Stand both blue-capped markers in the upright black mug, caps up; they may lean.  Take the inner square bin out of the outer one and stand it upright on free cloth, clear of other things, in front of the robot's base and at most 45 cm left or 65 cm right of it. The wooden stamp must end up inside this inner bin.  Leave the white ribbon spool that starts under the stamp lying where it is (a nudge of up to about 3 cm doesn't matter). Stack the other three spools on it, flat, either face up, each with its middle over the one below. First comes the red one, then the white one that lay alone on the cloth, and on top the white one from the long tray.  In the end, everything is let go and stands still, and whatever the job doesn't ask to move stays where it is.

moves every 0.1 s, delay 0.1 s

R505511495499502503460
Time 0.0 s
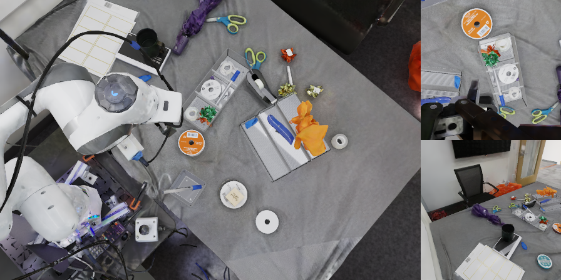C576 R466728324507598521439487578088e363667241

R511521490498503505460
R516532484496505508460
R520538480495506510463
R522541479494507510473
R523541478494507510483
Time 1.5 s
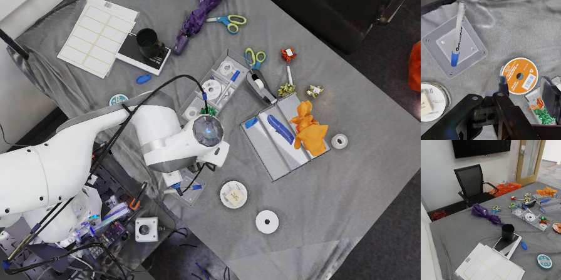C576 R479767303476597504463487592038e390659261

R529539481493505509500
R528539482493506509500
R528540482493506509500
R528540482493506509500
R528540482494506509500
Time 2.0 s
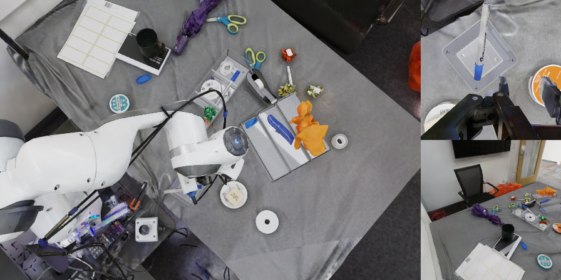C576 R486782295466594497472493596038e406660272

R527539483494505509500
R522528488496503507500
R519525491497502506500
R516521494498502505500
R513519495498502505500
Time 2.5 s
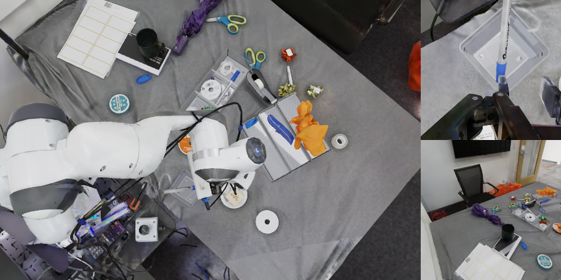C576 R492795289458591491478499597038e421666281

R512516496499502504500
R509514497500502503500
R507511498
R506509499
R506508500501500501500
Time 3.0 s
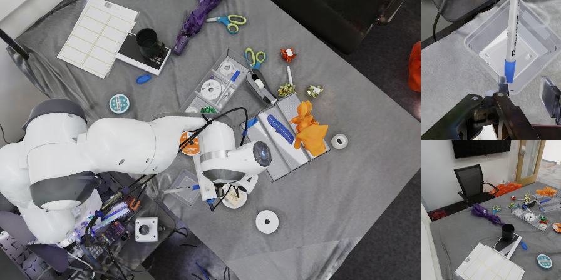C576 R493802287455589490480501598038e427670285

R506509500
R507510501
R507509501502501500500
R507506502
R507504502
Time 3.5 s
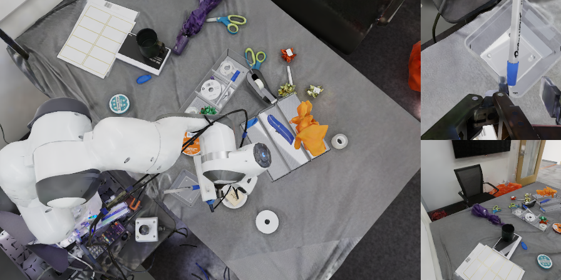C576 R493805286454588489480502598038e429672286

R508502502
R508501502
R508500502
R508500502
R506501501
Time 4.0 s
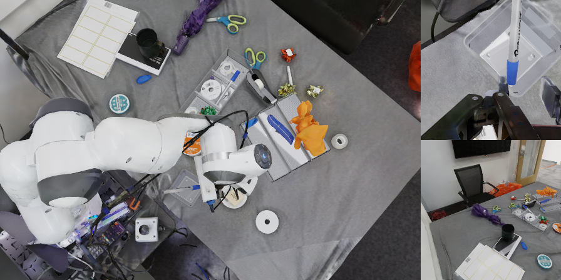C576 R494805286454588490481501598038e430672286

R504501501
R502501501
hold
hold
hold
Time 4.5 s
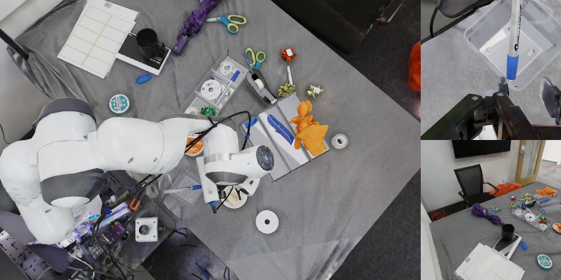C576 R495806286454588491481500598038e431673286

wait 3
R488503498500499500500
R477508496
R466513493
R458515492499498500500
R456517492
R457518492
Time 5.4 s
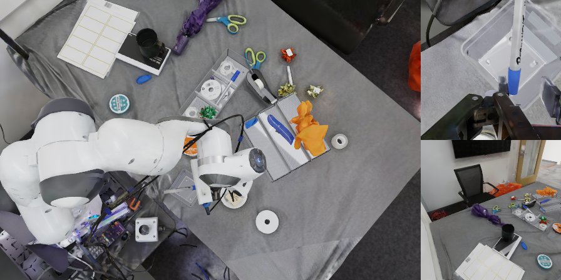C576 R488811285453588491481500598038e430672286

R464519493500497499500
R470520494500497499500
R476517496
R479516497
R484511498
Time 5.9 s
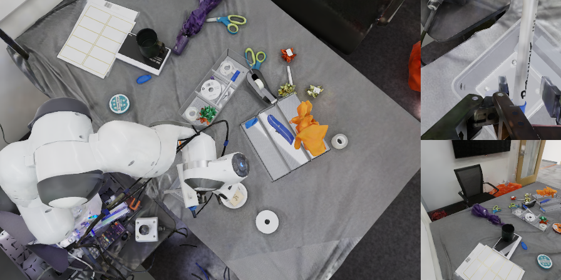C576 R479819283453588490479500598038e429672286

R489506498
R492504499500499499484
R494503499500499499484
R493504499500499499487
R492504499
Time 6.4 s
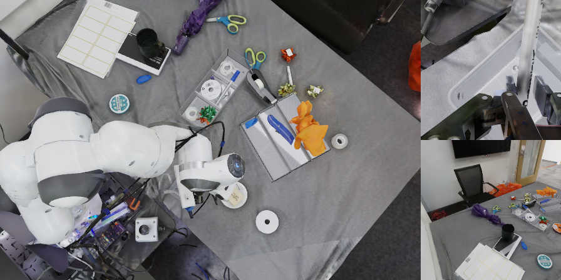C576 R477821283453588490479500598024e429672286

R492504499500499500478
R492503500500499500478
R493503500500500500482
R494502500500500500488
R494502500500500500488
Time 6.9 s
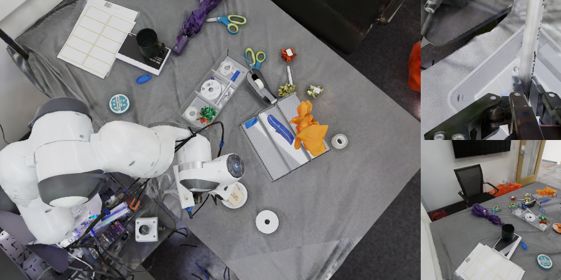C576 R476822282453588490479500598013e429672286

R494502500500500500488
R488490499
R483477498
R484463498
R487450498
R492440497
R495437497
R500442497
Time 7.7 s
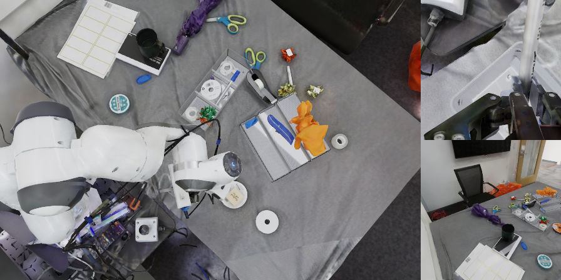C576 R474812283454588491478498597013e422667281

R504449497
R503464496497500500490
R502476494496500501490
R500485493495500501490
R499489492495501502490
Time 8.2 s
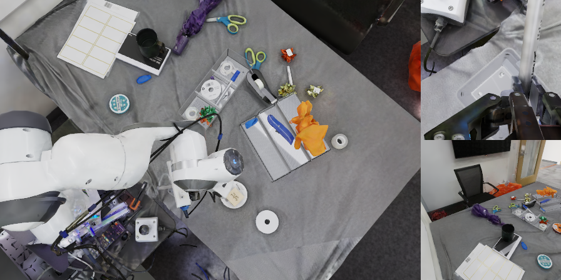C576 R475800284455589493478496597013e414663276

R499489493495501502490
R499489493495501502490
R501490495496500501490
R501492497
R501495499
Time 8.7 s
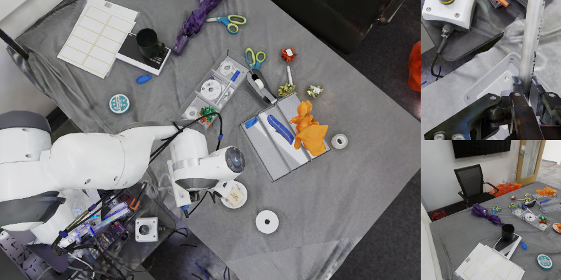C576 R475798283454588490478500598013e414663276

R500498499
hold
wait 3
R495499513505496501490
R492498525509492503490
R488496538514488504490
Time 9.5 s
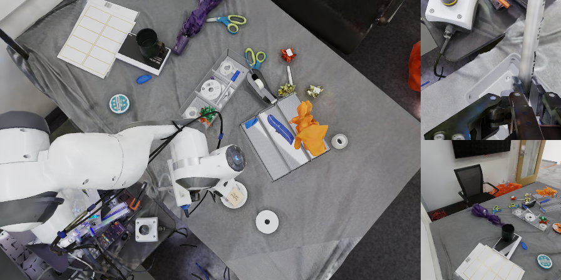C576 R475797283454588489477500597013e413662276

R486496547518486505490
R485495551520485505490
R486495551521484505490
R486494551521484505490
R487494551521485505490
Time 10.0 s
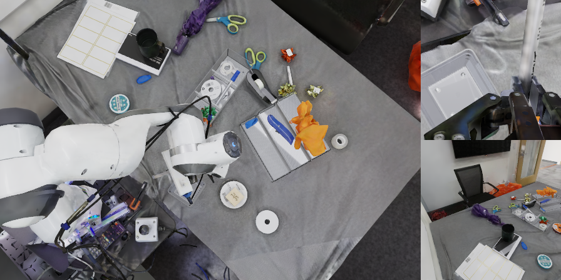C576 R469795298450586496460481590013e412662277

R488494551521485504490
R489494551521485504490
R489495550521485503490
R489496551522485503490
R489497551522485503490
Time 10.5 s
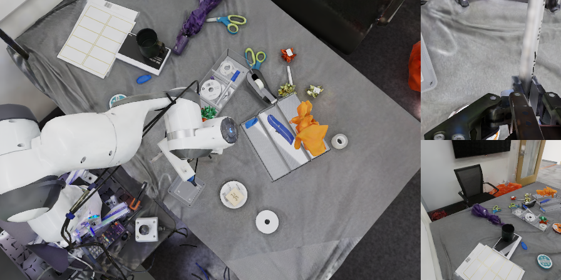C576 R464792316446584505446460574013e411662279

R489497551522485503490
R490498551522486502490
R491499551521486502490
R492500551521486502490
R492501551522486501490
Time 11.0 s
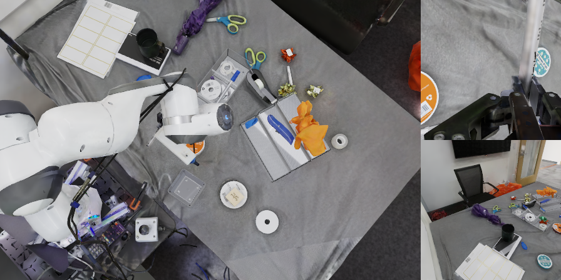C576 R458789333442580515435443550013e411663282

R492501551522486501490
R492501551522487501490
R492501552522487501490
R493501552523487500490
R493501552523488500490
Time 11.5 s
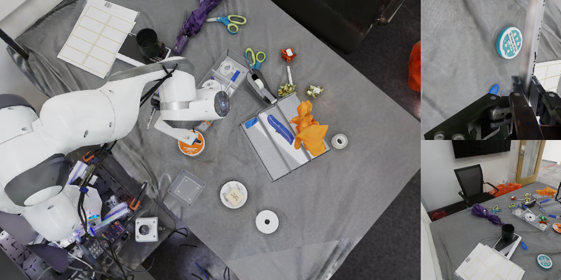C576 R452787350438575523429434522013e412664286

R493501552523488499490
R493501552523488499490
R493501552523488499490
R493501553523489498490
R494502553523489498490
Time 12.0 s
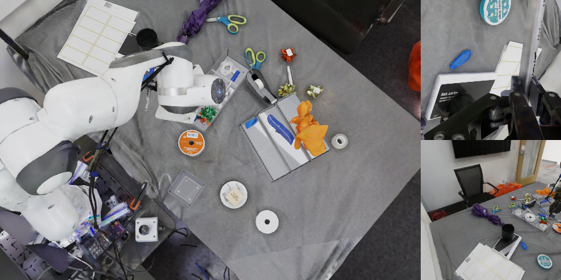C576 R447785367435569531426433493013e414666290

R494502553523490498490
R495502553524490497490
R495502553524491497490
R495503553524491496490
R495503554524491496490
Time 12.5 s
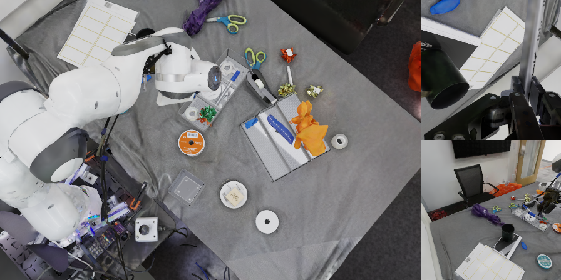C576 R441782384431561539428441465013e416668295

R496504554524492495490
R496504555524493495490
R497505555524493494490
R498506555524494494490
R498506556524495493490
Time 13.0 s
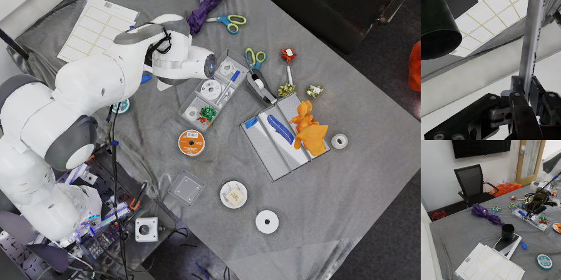C576 R435779401428553545432457441013e419672301

R499508555524495493490
R499508554523496493490
R500511552522497493490
R501512551521498494490
R502516547520499494490
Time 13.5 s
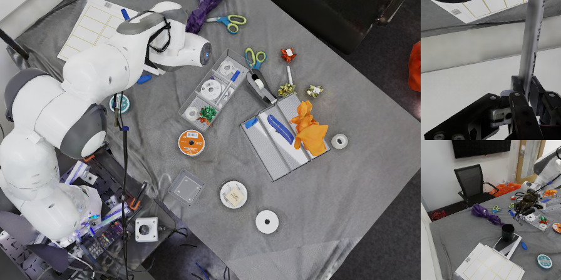C576 R430778417426545550437479426013e421677307

R503519544518499494490
R505524538515500495490
R507528534513501496490
R509530527509503497490
R511531521507504498490
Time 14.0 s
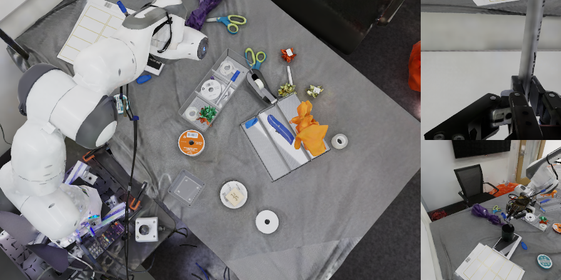C576 R427781428425539553441495420013e425683313

R512532516505504498490
R513531513504504498490
R513532511503504498490
R513532510503504499490
R514533508503504499490
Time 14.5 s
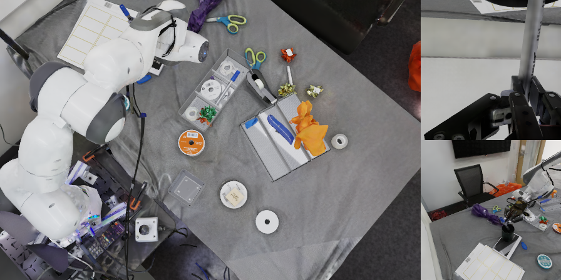C576 R428789430425539553441497419013e428688316

R515533507503505499490
R516532507503505498490
R516530507503505498490
R515526507503505499490
R514521507503505499490
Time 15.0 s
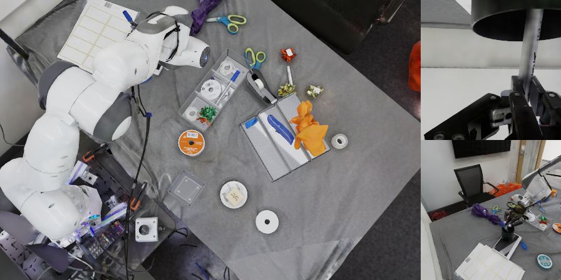C576 R429797429425539553441497419013e430692319

R513519507503504499490
R513518506503504498490
R513519505503504498490
R512520504503504498490
R512520504503505499490
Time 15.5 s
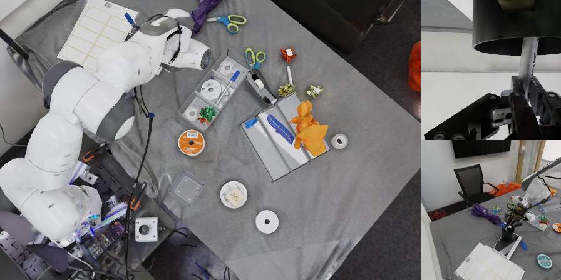C576 R429800429425538553441497419013e431694319

R512518505503505499490
R512516506503505499490
R512513507503505498490
R512512507503505498490
R511511507503505498490
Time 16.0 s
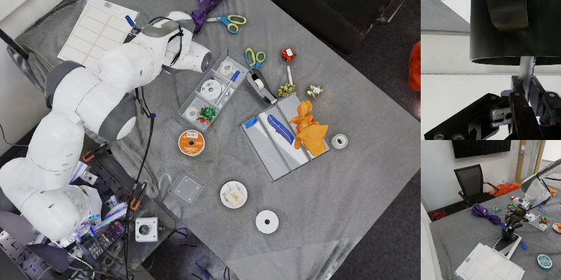C576 R429802428425538553441497419013e432695320

R511511507503505499490
R509510505502503499490
R506507504
R503504503
R500500503
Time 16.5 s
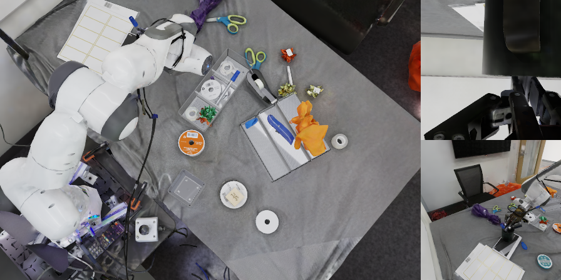C576 R432805429427538557438499421013e433696320

R499498502
R499498501
R499498499
hold
hold
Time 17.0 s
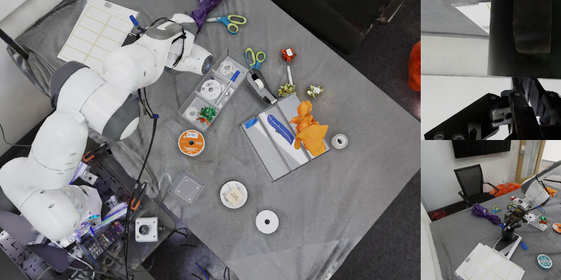C576 R432805430427538557438500421013e433697321

R499499498
R499499498
hold
R499499498
R499500498
R499499498
R499499498
R499499498
R499500498
R499500498
R500499498499500500518
R500499498499500500518
R500499498499500500517
R500500498499500500508
R508494491
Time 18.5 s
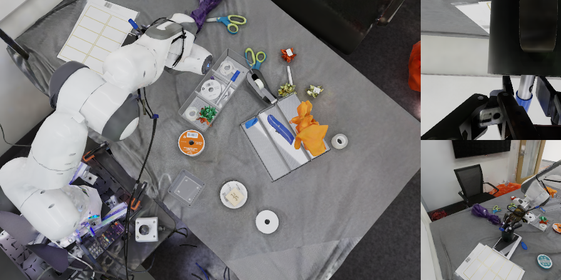C576 R432805430427538557438500421031e433697320

R517487484
R525479478495502500508
R528472474491503500508
R528471474484504501506
R527472476480505501500
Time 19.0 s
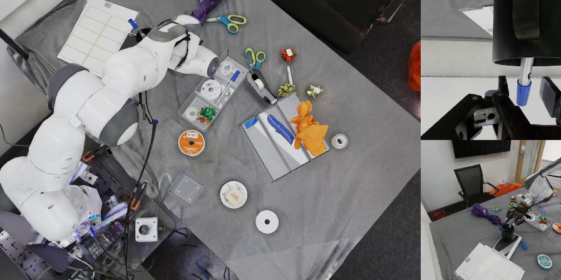C576 R441801425430542558435496424039e433693317

R528477479477506501500
R529483481476507500500
R531489484476508500500
R534494486476509499500
R538497490477511498500
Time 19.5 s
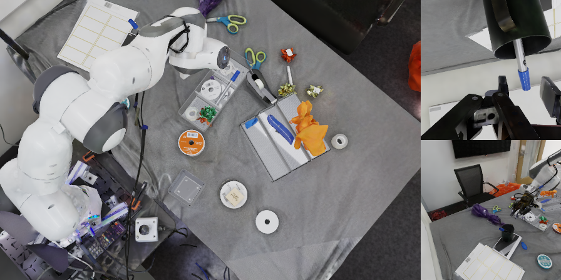C576 R453793417436558551427476436039e430685312

R542499492477511498500
R543501493477512497500
R544503494477513497500
R544504494478513496500
R544507495478514496500
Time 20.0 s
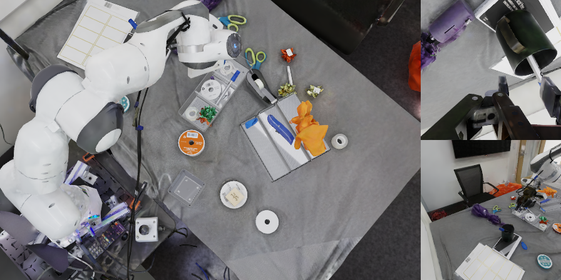C576 R468791411445573541418462458039e428684312

R545510496478514495500
R546513497478515495500
R546515497479515495500
R546517498479515494500
R546518497480516494500
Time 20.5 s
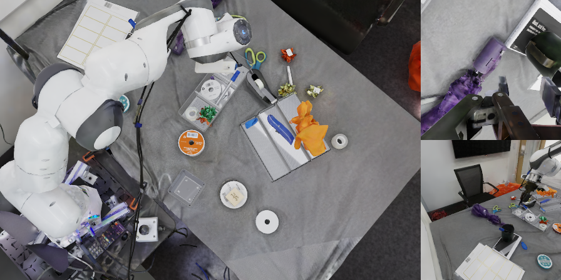C576 R484792406458585531409460487039e428686314

R546518497480516493500
R546519497481516493500
R546519497481516492500
R546521497481517492500
R545521496481517491500
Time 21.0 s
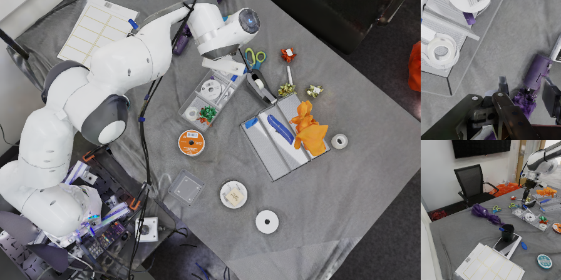C576 R500795402471594519407468517039e430692319

R544522496482517491500
R542522496483516491500
R531518499486512493500
R527517500488510493500
R523515500488509494500
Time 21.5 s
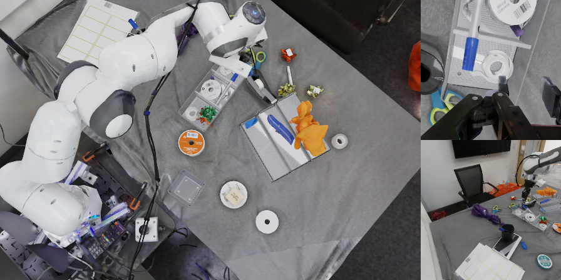C576 R514801398484598508411482542039e433700323

R522513500489508494500
R519512500490507495500
R513511502492504497500
R510510502493503497500
R509509502493503497500
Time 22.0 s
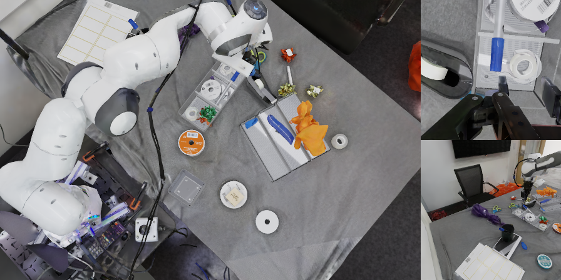C576 R522803396491600502415491553039e434706326

R509509501493503497500
R509509501493503497500
R508509501493502497500
R508509501493502497500
R505508502493501498500
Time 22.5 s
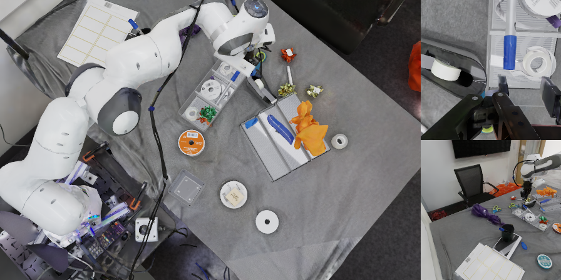C576 R525804396494600499418496558039e435708326

R502508503494500499500
R500507503495499500500
R499506503495498500500
R498506503495498500500
R498505503496498500500
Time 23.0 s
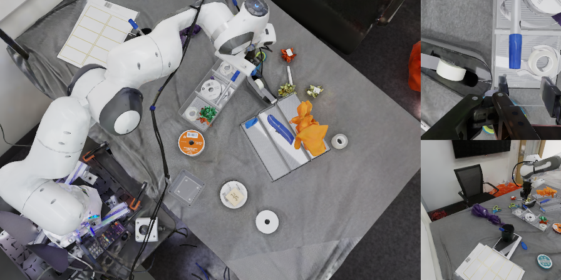C576 R526805395495600497419498559039e435710327

R500504504497499499500
R501501506
R502497505
R502495504
R501495502
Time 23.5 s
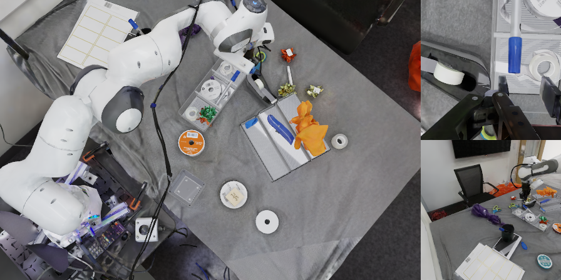C576 R526807396496600494419500558039e436714328

R501497500
hold
hold
hold
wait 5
R498500500
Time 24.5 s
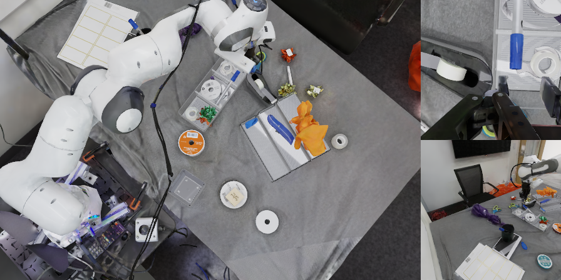C576 R527806396496600494419501558039e436714328

R498500500
R498500500
R498500500
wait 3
R497508496
R494518492
R494530490
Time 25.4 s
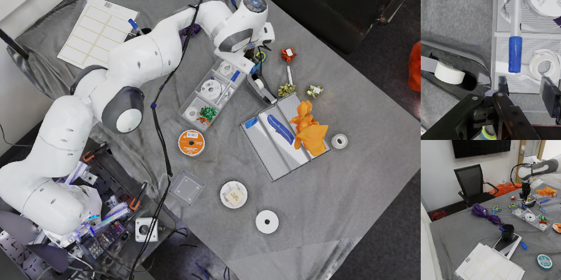C576 R526808395495600494419500559039e436714328

R494537490
R495535493
R497530496
R499525498501497498500
R500523498501497498500
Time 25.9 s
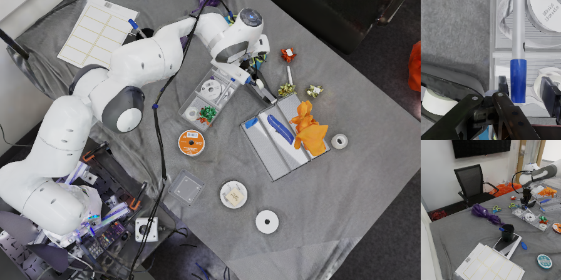C576 R523819392494600494420499560039e435713329

R502517500501497498500
R503512501501497498500
R505507502501498498500
R506505503501498498500
R506504503501498498500
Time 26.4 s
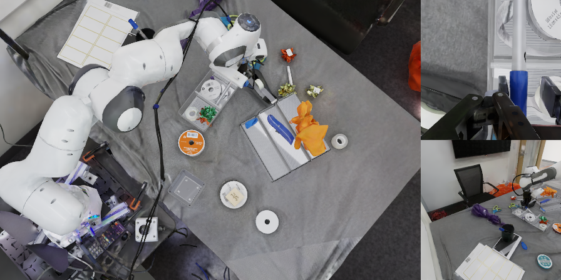C576 R522823391493600494420499560039e435714329

R506504503501498498500
R505505503501498498462
R504505502500499498462
R503503501500499499465
R502501501500500499475
R502500501500500500482
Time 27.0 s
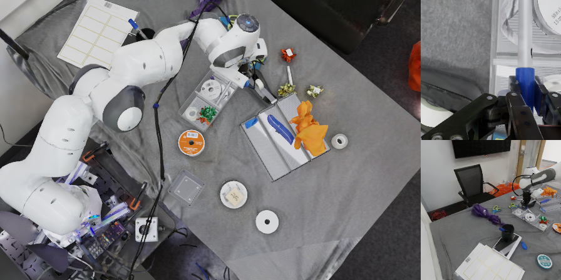C576 R523824391495600494419500558018e435715330

R502500501500500500482
R502490501500500500482
R503480501
R503469501
R502460501
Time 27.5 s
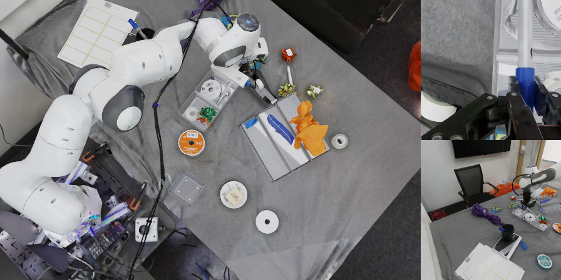C576 R524823392497600495419501558018e435714330

R499454499
R497451497499500503490
R496456495498500503490
R495462494498500503490
R495474492497500502490
